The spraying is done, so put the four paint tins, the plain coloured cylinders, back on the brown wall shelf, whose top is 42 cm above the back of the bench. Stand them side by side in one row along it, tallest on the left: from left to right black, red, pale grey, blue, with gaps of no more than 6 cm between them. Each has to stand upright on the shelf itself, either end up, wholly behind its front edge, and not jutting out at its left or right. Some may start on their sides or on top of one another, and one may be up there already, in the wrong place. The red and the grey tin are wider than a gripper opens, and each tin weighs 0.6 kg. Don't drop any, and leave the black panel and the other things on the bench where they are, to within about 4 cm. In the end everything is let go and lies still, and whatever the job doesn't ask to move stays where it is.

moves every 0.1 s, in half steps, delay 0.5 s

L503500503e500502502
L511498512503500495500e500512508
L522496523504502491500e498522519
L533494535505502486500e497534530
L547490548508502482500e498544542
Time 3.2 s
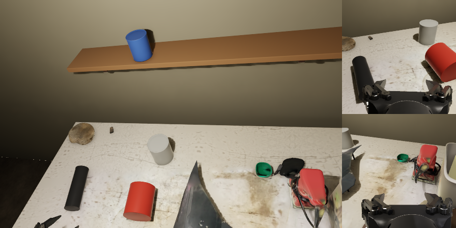C546 R563686273483557580598499522090e504666158 L366685314531558576592500462090e343641170

L557488558509504477500e498552552
L567482566510506475500e497558564
L578476574510506475500e498562577
L587470580510508475500e499562589
L596462584512512472500e500562601
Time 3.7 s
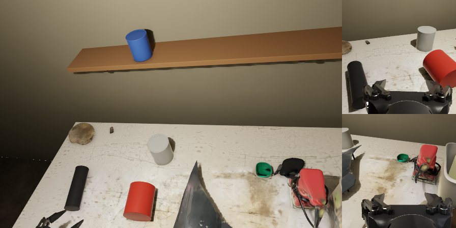C546 R563686273483557580598499522090e504666158 L373684321537551577592493461090e342648177

L603456586510514473500e501556613
L608450587510516475500e501550623
L613442586509516479500e501540631
L613438584508516482500e500528638
L616432579508520484500e502516644
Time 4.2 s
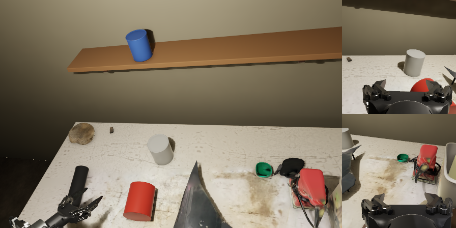C546 R563686273483557580598499522090e504666158 L392679338550536579586478455090e342660193

L609432576509518487500e502502646
L602432574508516492500e502488646
L597432571506516499500e500472644
L587432571507514502500e499458642
L573434571507510504500e498446634
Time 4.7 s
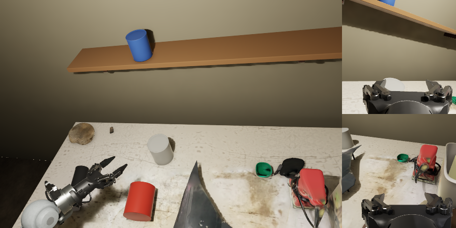C546 R563686273483557580598499522090e504666158 L424663362568516571572466439090e342670229

L559438572506506509500e497434622
L543438574507504511500e495424614
L527438578507500513500e494416602
L510442582506496515500e491410591
L495440581506492515500e490406579
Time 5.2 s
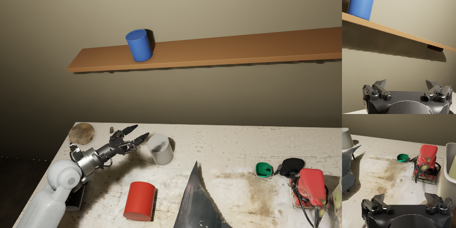C546 R563686273483557580598499522090e504666158 L447645380577510563563468429090e342663263

L477438584507490513500e487406565
L466436582507488513500e488408552
L452436582507484513500e488412542
L448434574507484511500e487416532
L443436569506484509500e487422524
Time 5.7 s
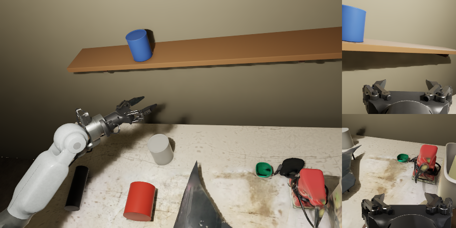C546 R563686273483557580598499522090e504666158 L453629400575515565566478428090e340643288

L439438562506484507500e488430517
L441444553506484507500e488440511
L445450544503486505500e491450506
L457458533503488503500e493460504
L465470525502490501500e494472501
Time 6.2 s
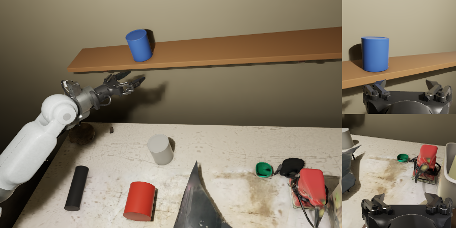C546 R563686273483557580598499522090e504666158 L442612418565518574576489436090e337622299

L481484515e496484501
L491494506e498494500
L496498501
hold
hold
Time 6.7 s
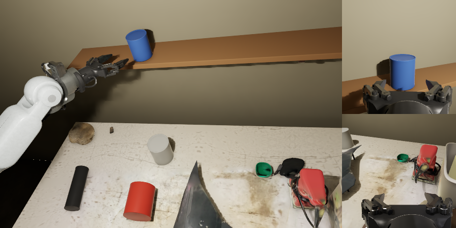C546 R563686273483557580598499522090e504666158 L430601428556517581583494444090e335611301

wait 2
L515504519
L530508538
L541512550
L536514555
L535512557e553476532
L532514556e553472530
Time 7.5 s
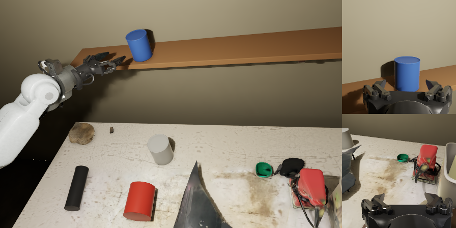C546 R563686273483557580598499522090e504666158 L428599430555517582584494445090e337608302

L517508537
L514508532
L516506533
L524506531
L514506523
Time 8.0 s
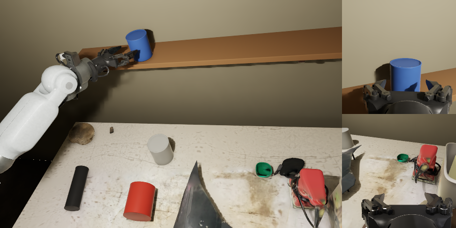C546 R563686273483557580598499522090e504666158 L439602443555517582583494445090e348606309

L507504521
L508504517
L510502514
L507502513
L507502513
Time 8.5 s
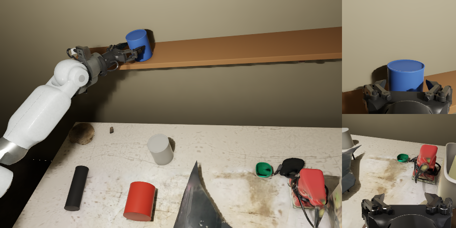C546 R563686273483557580598499522090e504666158 L444604449555517582583494445090e357604313

L507502511
L507502511
L504502509
L503502505
Le500490502
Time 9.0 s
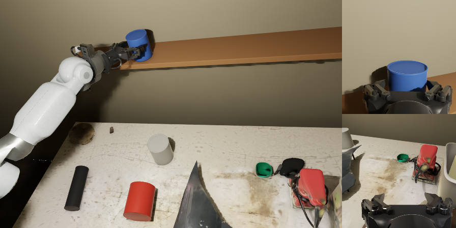C546 R563686273483557580598499522090e504666158 L446604453555517582583494445090e361603315

hold
hold
L497500503
L499500502500500500460
L500500500500500500460
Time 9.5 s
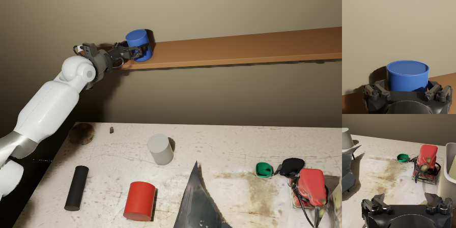C546 R563686273483557580598499522090e504666158 L447605454555517582583493445090e364602316

L500500500500500500460
L500500500500500502460
L500500500500500502460
L500482500
L500462500
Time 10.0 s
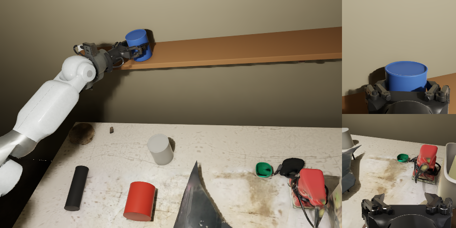C546 R563686273483557580598499522090e504666158 L447604454555517582583494445084e364601316

L500448500
L506436499
L510450498
L508468498
L506480499
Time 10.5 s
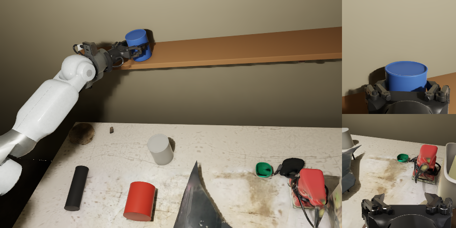C546 R563686273483557580598499522090e504666158 L446604454554519582584495446084e364600316

L505480497
L505480497
L505482497
L502486500
L502492500
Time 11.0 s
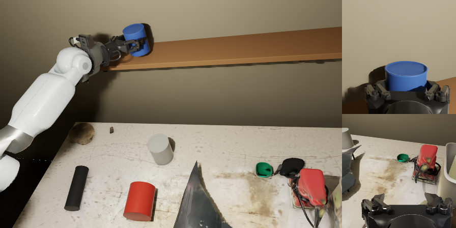C546 R563686273483557580598499522090e504666158 L446599455554519582584495446084e365597316

L502496500
hold
hold
L530502495500498498490
L559504488
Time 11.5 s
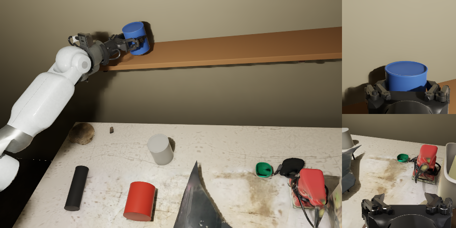C546 R563686273483557580598499522090e504666158 L447597454554518582584495446084e365597316

L562508483
L560510483500500502490
L551510492500494502490
L570514485498496500490
L583512478
L574512482498496500490
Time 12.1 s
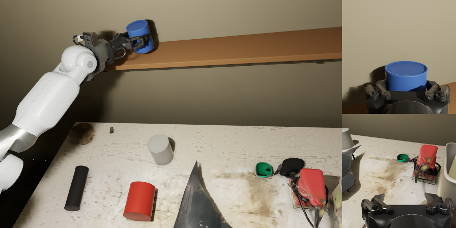C546 R563686273483557580598499522090e504666158 L456596452555517582583494445084e369597317

L561512489
L539512493e525490502
L530516495e517492502
L521518501503494503490
L530520495
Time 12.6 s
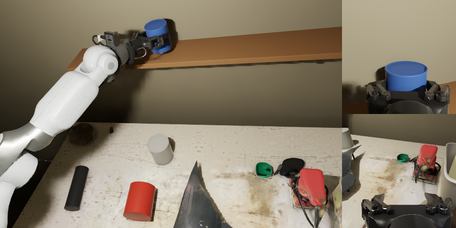C546 R563686273483557580598499522090e504666158 L472597449551517584586494449084e378598318

L531522492
L518518498
L505518503
L499522502
L497524503
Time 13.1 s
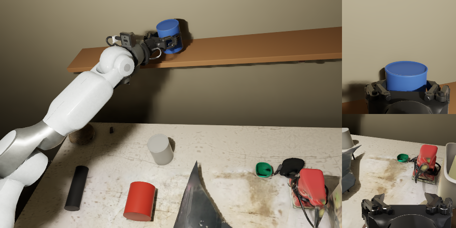C546 R563686273483557580598499522090e504666158 L482599447550517585587494451084e384598319

L497522503e498496500
L499520502e498496500
L497516503
L495510503
L495510503
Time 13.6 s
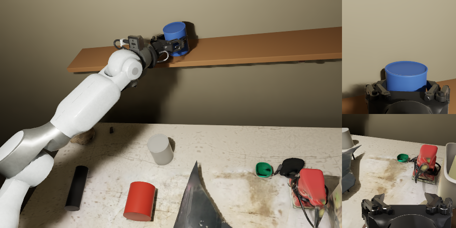C546 R563686273483557580598499522090e504666158 L485602446550517585587494451084e387599319

L495510503
L495508503
L495508503
L495508503
L494506501
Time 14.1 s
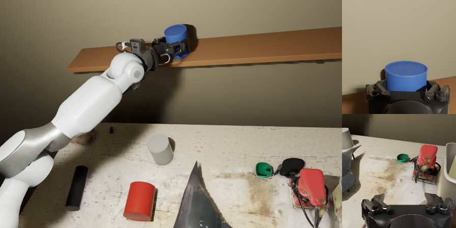C546 R563686273483557580598499522090e504666158 L485604446550517585587494450084e387599319

L496506501
L498506500
L500506500
L500504500
L500504500
L500504500
L500504500
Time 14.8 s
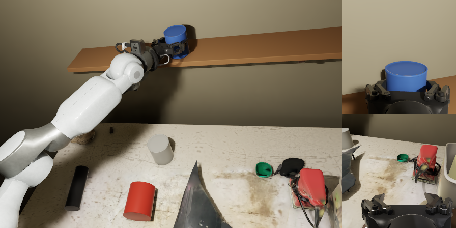C546 R563686273483557580598499522090e504666158 L484604446549517585587494451084e387599319

hold
hold
hold
L500502500498498500514
L500502500498498500507
L500502500500500500506
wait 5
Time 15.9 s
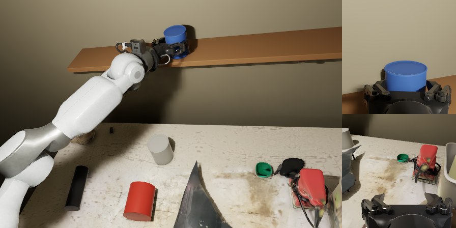C546 R563686273483557580598499522090e504666158 L485605446549517586587495451089e386599319

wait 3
R487484524 L493498489
R476470547502500500500 L486498477
R479472540e523484486 L493498481
R481474540504498499500e530476478 L497496480
R473476542 L492494477
R466464556502496500500 L488494474
R476468545 L493496481
R478468544e550464476 L497496478
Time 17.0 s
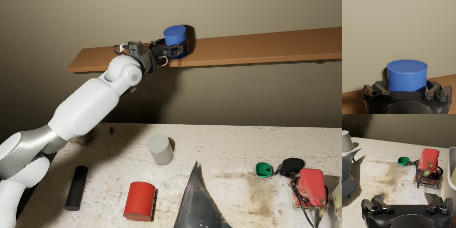C546 R561683278483556581598499521090e505666159 L482605444548517586587495452089e383600318

R473466552504500499500e594404436 L490496476
R460476549e603398448 L488494474
R469488532498494499500 L495494479
R470482536500494498500 L495496479e479492497
R473470550e579436503 L490496474e472492496
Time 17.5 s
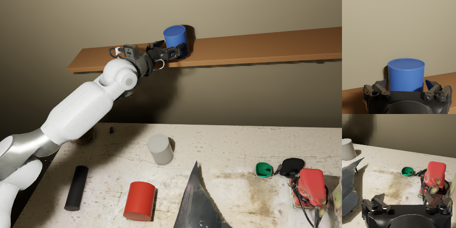C546 R556673291483552584598499520090e514662158 L480604439549517586587495452089e376601318

R464464556e594428512 L485494473
R470480538499494496500 L494492477
R469478541 L494496475
R471470550502498501500e563460532 L487496472
R463460558 L484496469
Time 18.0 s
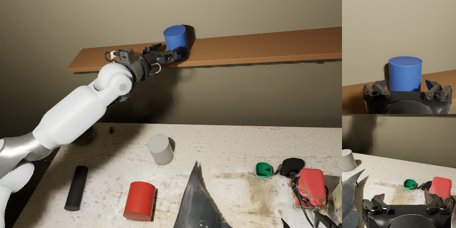C546 R549666303483551585598500520090e532646152 L476604434548517586587494452089e370602317

R473474542501496498500 L492496475
R472470544 L491498471
R471466552504500499500e557458548 L484498467
R465460560e566446558 L479496466e464492488
R469474541 L490496474e475488492
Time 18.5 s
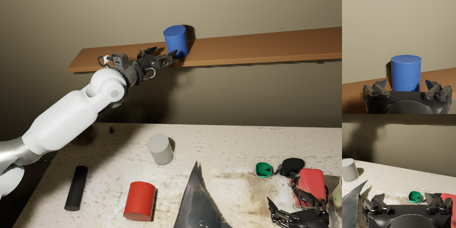C546 R543659314482550585598500521090e549635158 L472603428548517586588495452089e363602315

R471470542503496497500 L486496477500500500500
R471464552e553430557 L477496475498498500500
R467460559504496499500e558406570 L469496475
R475478541 L481496480
R477480541 L478498485500496500500
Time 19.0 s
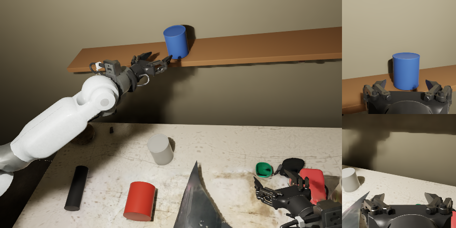C546 R537653325482549585598499521090e561627169 L468603422548517586587494452089e356602313

R473470552502500500500 L472498486498494500500
R469460559 L466496486498494500500
R475474541 L475496492
R475472543503496495500 L475498492500496500500e479488491
R473468552 L469498491498496500500e474486488
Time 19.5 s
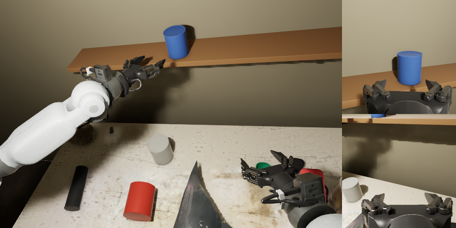C546 R530645337480546586597499522090e572610183 L461603417546518587589495454089e349602310

R470468557501498498500 L461496491500494500500
R477476543 L474496494
R475476543501498498500 L477498491498496500500
R473470552 L469496491498494500500
R469464557503498497500 L461494491500494500500
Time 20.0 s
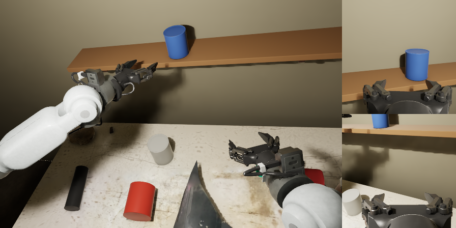C546 R524636350480544588597499523090e576592199 L453604414542520589591494459089e344601308

R475474543 L474494494
R475478541 L476496494498496500500e483486490
R473470552502500500500 L469498491498494500500e481484488
R467460559e479468565 L461492491500492500500
R473476543e485480547 L474498494
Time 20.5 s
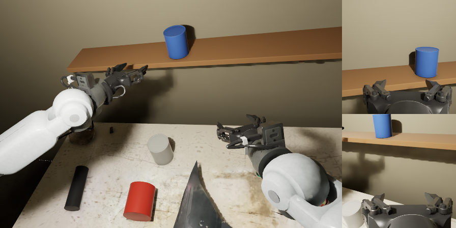C546 R517627362480541589597498523090e575577214 L444604413537520591593495464089e339600305

R473476543502498500500 L478496493500496500500
R473472552504500499500 L469496493498496500500
R467462559 L463496491498494500500
R471474542 L472492494
R473472543502498500500 L475494492500496500500
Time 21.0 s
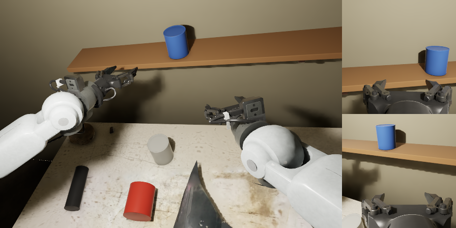C546 R511620374479540589597497524090e571568227 L436604411532522592595494469089e334599302

R473472550502498500500 L467494492500494500500
R467464559504498499500 L463494492500494500500e479486482
R472474544 L476494494e485484487
R473474543502500500500 L474496494498496500500
R471470550502500501500 L469498493498494500500
